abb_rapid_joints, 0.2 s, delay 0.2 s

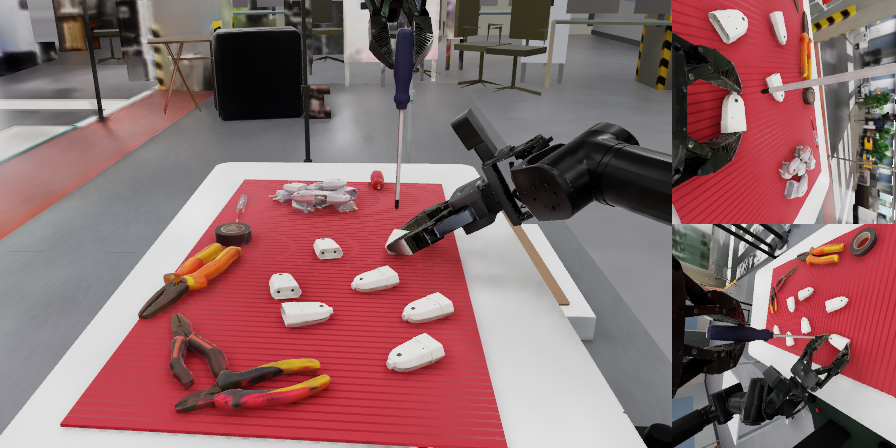R joints -77 -58 69 -108 139 -34 -65, 444 -95 296, -7 69 -72, -99 -12 -1, 26. L joints -16 9 -59 -92 37 24 47, 445 -117 16, 80 -24 -54, -29 -96 1, 61. Camera 483 787 395, 6 -93 -36, -100 -6 0
T_ROB_R: MoveAbsJ [-77.3,-58.2,68.9,-107.8,139.2,-34.1,-65.3], vmax, fine, tool0;
T_ROB_R: g_MoveTo 25.7;
T_ROB_L: MoveAbsJ [-15.6,8.7,-59.1,-92.3,36.9,23.8,47.4], vmax, fine, tool0;
T_ROB_L: g_MoveTo 60.6;

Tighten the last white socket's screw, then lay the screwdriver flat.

T_ROB_R: MoveAbsJ [-77.5,-54.2,71.6,-100.1,144.4,-24.7,-73.4], vmax, fine, tool0;
T_ROB_R: g_MoveTo 0.0;
T_ROB_L: MoveAbsJ [-20.2,14.8,-63.2,-94.7,41.3,24.2,42.5], vmax, fine, tool0;
T_ROB_L: g_MoveTo 49.3;
